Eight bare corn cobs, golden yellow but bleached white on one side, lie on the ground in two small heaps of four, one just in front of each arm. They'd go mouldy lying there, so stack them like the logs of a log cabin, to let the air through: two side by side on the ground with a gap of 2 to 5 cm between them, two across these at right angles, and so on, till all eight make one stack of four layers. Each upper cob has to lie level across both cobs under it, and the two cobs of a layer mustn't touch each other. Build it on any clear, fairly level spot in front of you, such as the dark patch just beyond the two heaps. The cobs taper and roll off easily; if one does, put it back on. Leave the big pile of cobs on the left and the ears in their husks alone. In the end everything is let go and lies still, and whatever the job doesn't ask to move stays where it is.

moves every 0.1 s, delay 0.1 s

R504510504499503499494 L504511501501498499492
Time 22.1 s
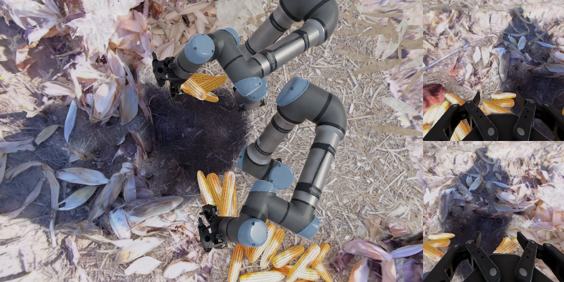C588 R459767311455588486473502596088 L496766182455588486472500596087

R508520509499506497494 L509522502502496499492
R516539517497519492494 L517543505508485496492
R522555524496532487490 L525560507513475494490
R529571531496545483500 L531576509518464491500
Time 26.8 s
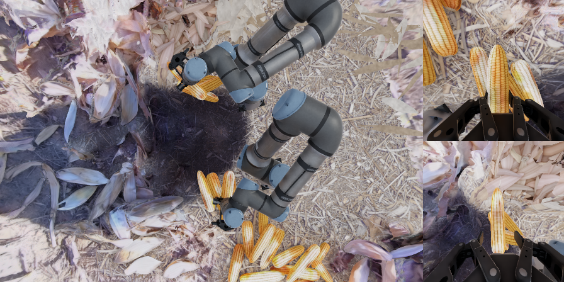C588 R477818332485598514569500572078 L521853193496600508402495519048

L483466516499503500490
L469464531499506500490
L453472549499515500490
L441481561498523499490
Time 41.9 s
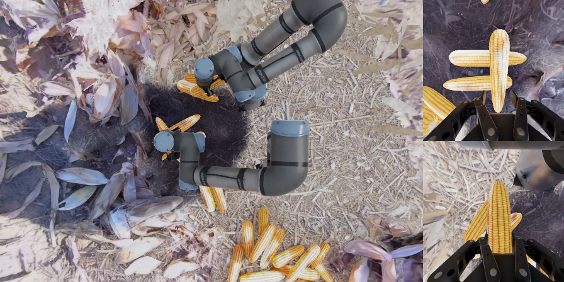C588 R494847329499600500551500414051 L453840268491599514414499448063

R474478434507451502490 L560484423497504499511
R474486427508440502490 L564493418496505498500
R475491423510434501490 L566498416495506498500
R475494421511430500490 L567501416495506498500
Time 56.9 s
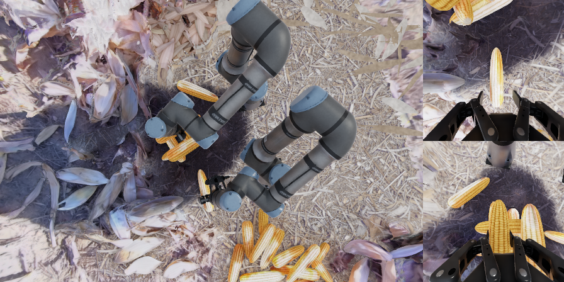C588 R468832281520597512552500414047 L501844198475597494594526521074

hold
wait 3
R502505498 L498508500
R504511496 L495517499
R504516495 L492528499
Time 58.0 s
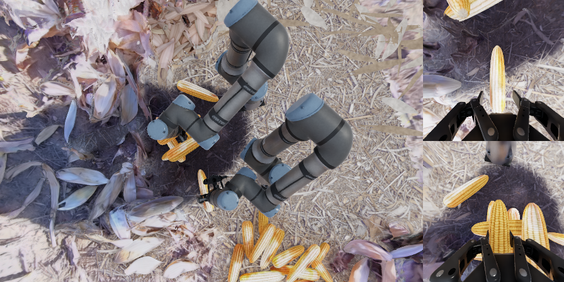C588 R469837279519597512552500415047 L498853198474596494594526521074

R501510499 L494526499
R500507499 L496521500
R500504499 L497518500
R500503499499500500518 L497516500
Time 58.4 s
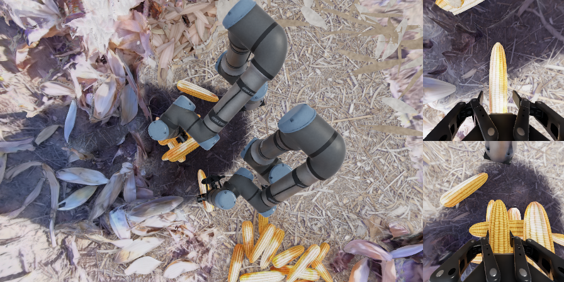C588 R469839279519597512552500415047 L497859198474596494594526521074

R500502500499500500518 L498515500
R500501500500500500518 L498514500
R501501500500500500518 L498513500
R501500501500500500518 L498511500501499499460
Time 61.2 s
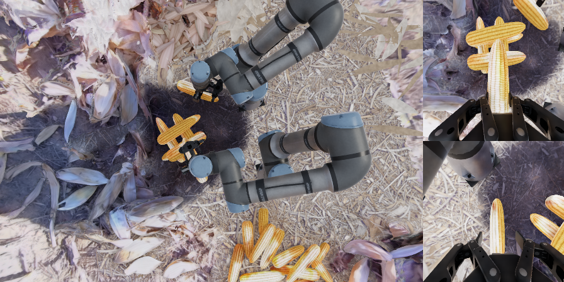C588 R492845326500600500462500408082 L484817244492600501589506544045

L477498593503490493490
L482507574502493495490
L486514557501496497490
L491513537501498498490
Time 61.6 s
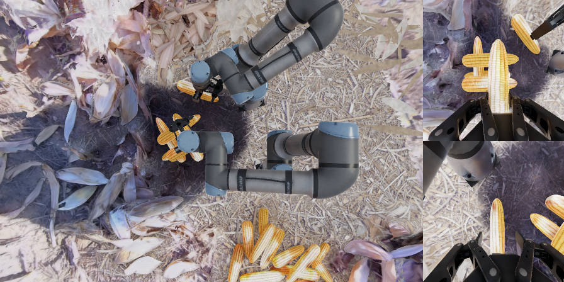C588 R492845326500600500462500408082 L479817264498600503586501551045

L494510522
L496506511
L498503505
L498502502
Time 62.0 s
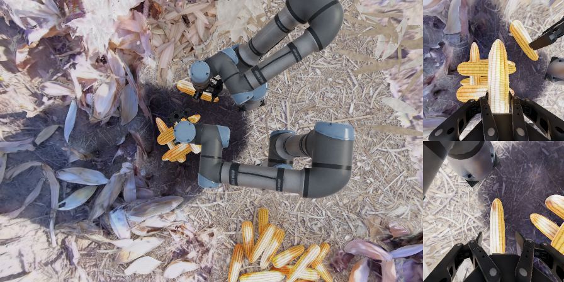C588 R492845326500600500462500408082 L478820269498600503586500552045

hold
hold
hold
hold
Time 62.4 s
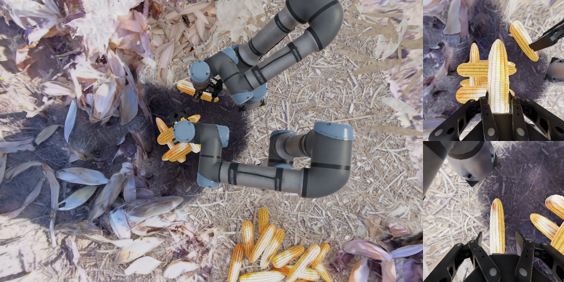C588 R492845326500600500462500408082 L478820270498600504586500552045

hold
R501511500 L502505501
R501521500 L503511503501500501490
R501536500500499500500 L504517504
R501548500 L504521505502499501490
R501550500 L504520504
R501549501 L503519503
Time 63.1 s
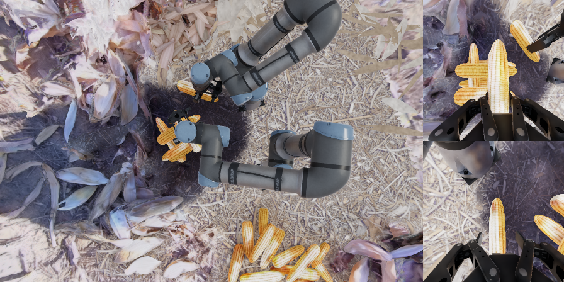C588 R492853326500600500462500407082 L478824271497600505586500552045

R501541501 L502515501
R502534501 L502512501
R502526501 L501508500
R501520501 L501506500
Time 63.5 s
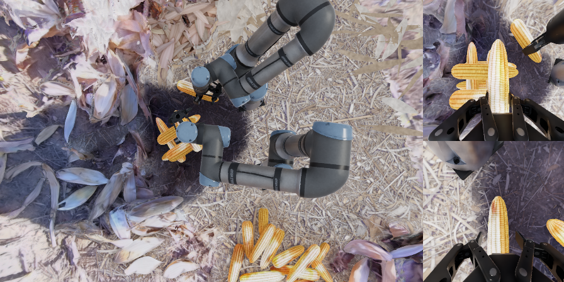C588 R492863326500600500463500407082 L479827271497600505585500552045

R501515501500500500460 L501504500500500500520
R501511500500500500460 L501503500500500500520
R501505500500500500460 L501503500500500500520
R501501500 L501502500500500500520
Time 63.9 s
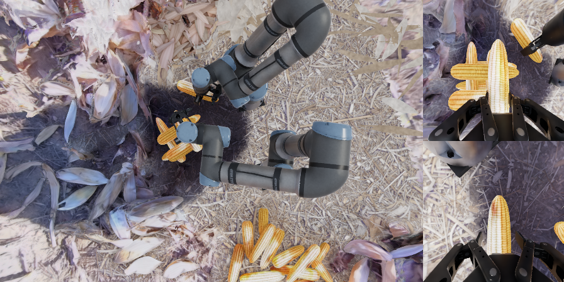C588 R492866326500600500463500407075 L478827271497600505585500552047

R501497501500500500460 L502502500500500500518
R501495501500500500460 L502501500
R500492500500500500460 L501488499
R500490500500500500460 L501475499
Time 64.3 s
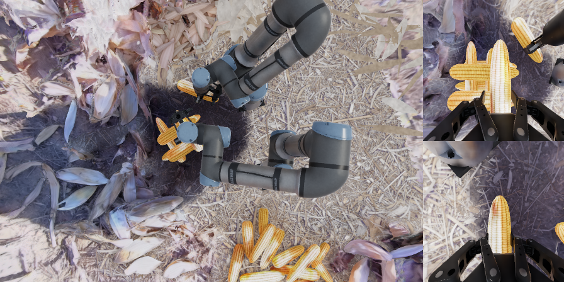C588 R492865326500600500463500407049 L479828271497600505585500552065

R500479500500500500460 L508456488
R500469500 L513440477
R500447500 L527443456499500500523
R500429500 L539450438498500499523
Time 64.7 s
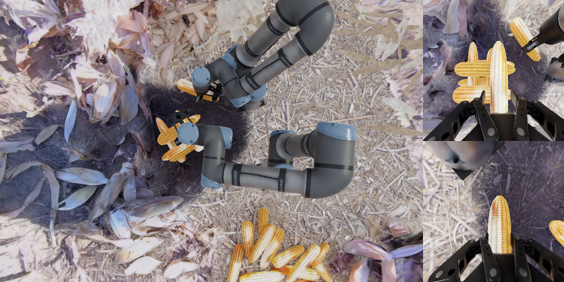C588 R492860326500600500463500407049 L481818267497600505585500552065

R500411500500502500490 L549463423498500499523
R501399500499505499490 L556474414497500499523
R498394492498510499490 L561483410497500498510
R496392484497515498490 L562488408497500498500
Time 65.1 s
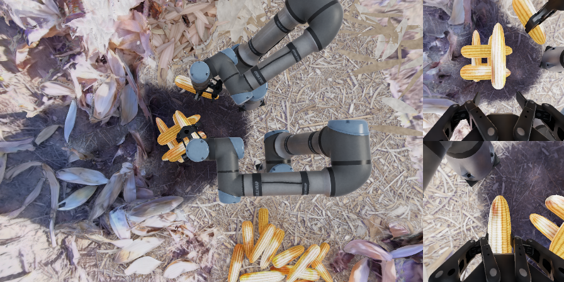C588 R492839326500600499461500408049 L492809248498600503585500552088

R488404462497518498490 L563491407497500498500
R481417443496520497490 L563492407497500498500
R474438424496521497490 L560493411
R469455410496522496490 L558493416
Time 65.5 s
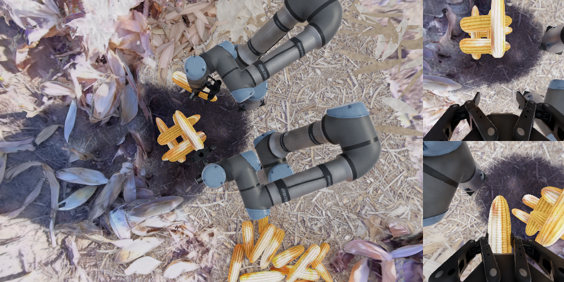C588 R488816316502600496447498415049 L507807225499600501585500552088

R466468402497522496490 L549495430
R464476396497522496490 L541496443
R463480394497522496490 L528497462
R463482392497522496490 L518498477
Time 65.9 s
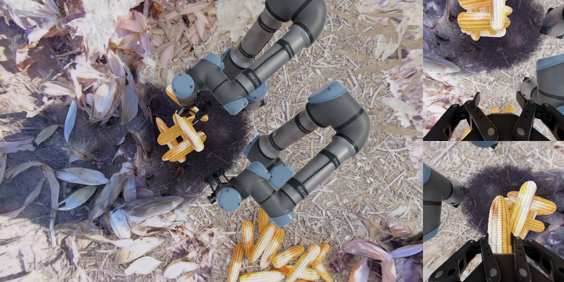C588 R480808293504600493433498426049 L518806209500600500585500552088

R463489392497522495490 L510499488
R463495392497522495490 L505499494
R467516406497519496490 L502499497
R472535420498517496490 L501499499
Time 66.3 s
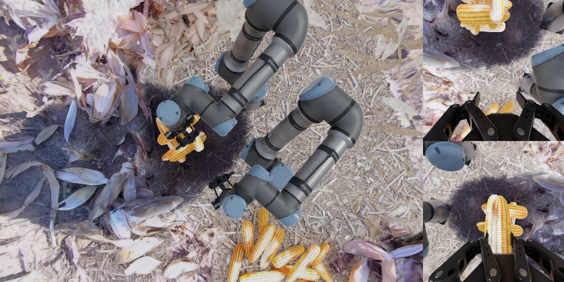C588 R470806267506599489420499440049 L520806206500600500585500552088

R481545444498512497490
R488548464499507498490
R494537480499504499490
R497526491
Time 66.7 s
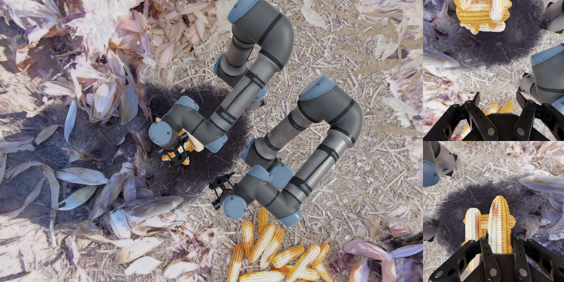C588 R465816254508599487415500447049 L520806206500600500585500552088

R499515496
R500508498
R500504499
R501502500
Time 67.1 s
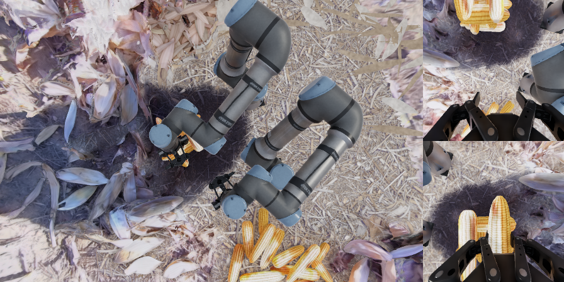C588 R465819253508599487415500448049 L520805206500600500585500552088

hold
hold
hold
hold
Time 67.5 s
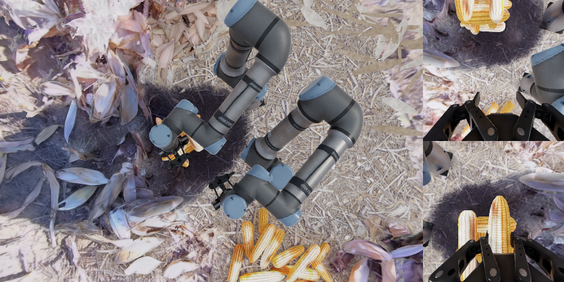C588 R465820253508599487414500448049 L520805206500600500585500552088

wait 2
R500505500500499500490
R501511500501498500490
R501517500
R501521500
R501520500
R500518500
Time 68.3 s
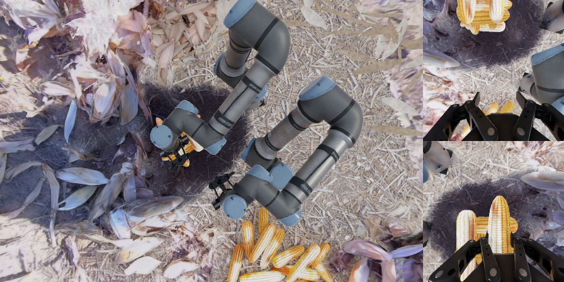C588 R466824253508599488415500447049 L520805206500600500585500552088

R500514500
R500511500
R500508500
R500505500
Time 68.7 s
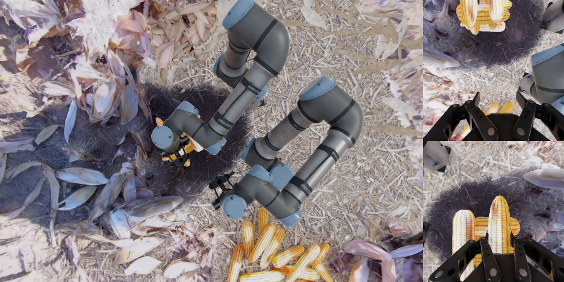C588 R466827253508599488415500447049 L520805206500600500585500552088

R500504500500499500519
R499503500500499500519
R499502500500499500519
R499501500500499500519
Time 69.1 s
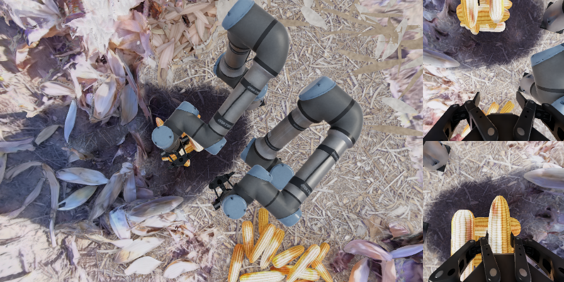C588 R466827253508599488416500446049 L520805206500600500585500552088

R500501501500500500519
R500500501500500500506
R499488501
R499475502
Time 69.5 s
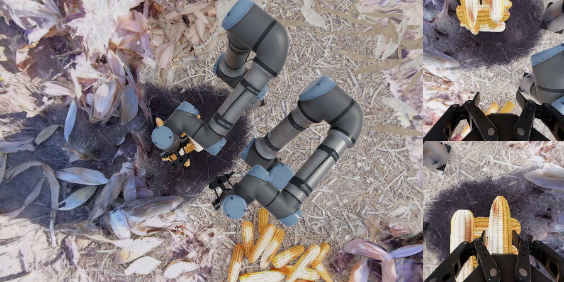C588 R466828253508599488416500446068 L520805206500600500585500552088

R499453511
R498434520
R499430543500500500520
R501430562500500500520
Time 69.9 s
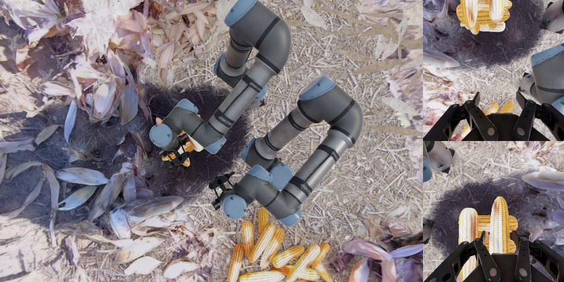C588 R465816256508599488416500446068 L520805206500600500585500552088

R502440576500500500520
R503450583500500501520
R503464575500500501513
R503475565
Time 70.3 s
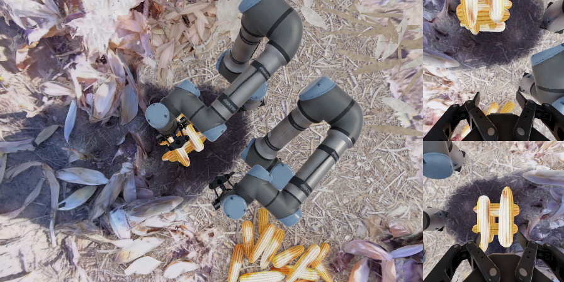C588 R466803275508599488416500446088 L520805206500600500585500552088

R503484545
R502490528
R501494515
R501497507
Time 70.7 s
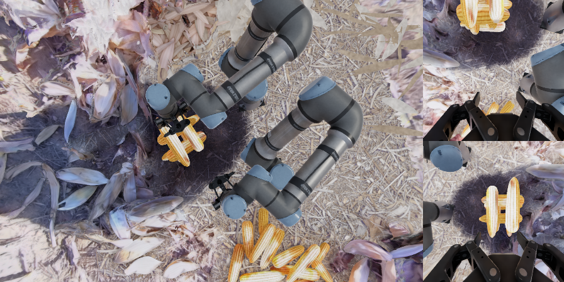C588 R466799285507599488416500446088 L520805206500600500585500552088

R500498504
R500498502
hold
hold
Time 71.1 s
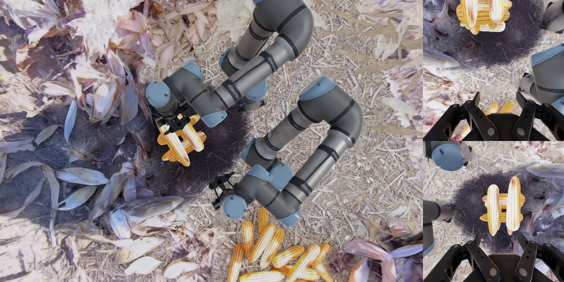C588 R466799286507599488416500446088 L520805206500600500585500552088

hold
hold
hold
hold
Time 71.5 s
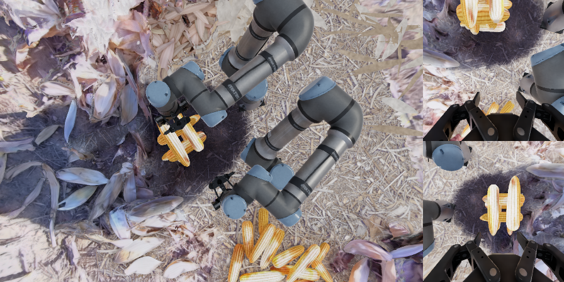C588 R466799286507599488416500446088 L520805206500600500585500552088

hold
hold
hold
hold
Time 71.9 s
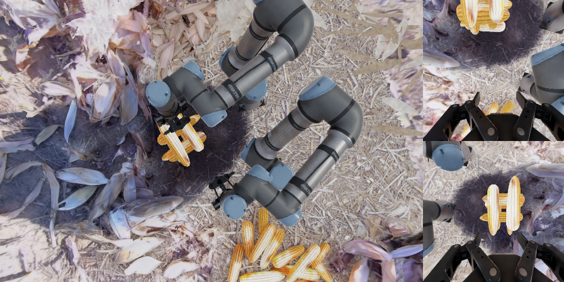C588 R466799286507599488416500446088 L520805206500600500585500552088

hold
hold
hold
hold
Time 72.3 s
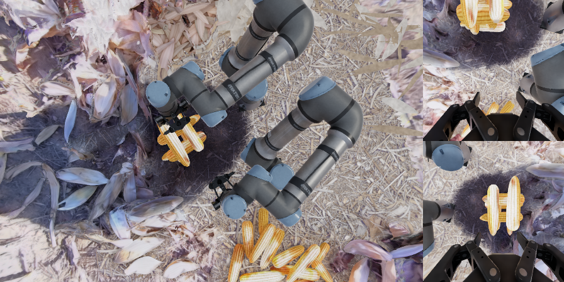C588 R466799286507599488416500446088 L520805206500600500585500552088

hold
hold
hold
hold
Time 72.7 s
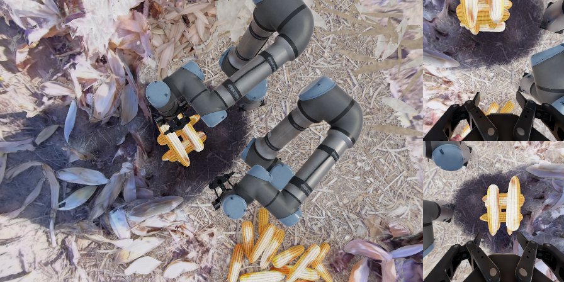C588 R466799286507599488416500446088 L520805206500600500585500552088

done
